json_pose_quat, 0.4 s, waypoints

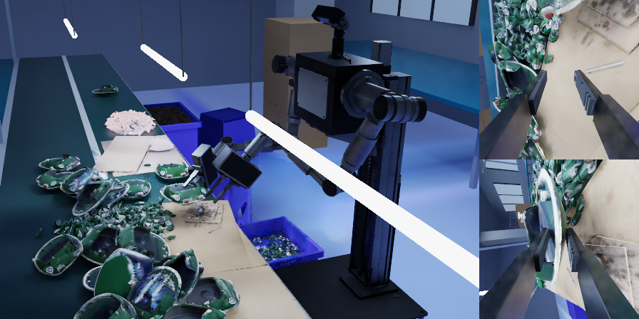R 499 -195 86, 73 60 -33, -25 -21 -94, 19. L 466 29 132, 65 -8 -75, -76 -15 -64, 32. Camera 947 1614 874, -32 -88 -34, -94 34 0
{"right": {"position": [0.499, -0.195, 0.086], "rotation": [0.522, -0.738, 0.346, -0.250], "gripper": 0.019}, "left": {"position": [0.466, 0.029, 0.132], "rotation": [0.197, -0.702, 0.620, -0.291], "gripper": 0.032}}

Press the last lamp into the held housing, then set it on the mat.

{"right": {"position": [0.441, -0.352, 0.076], "rotation": [0.492, -0.694, 0.427, -0.307], "gripper": 0.000}, "left": {"rotation": [0.197, -0.702, 0.620, -0.290], "gripper": 0.031}}
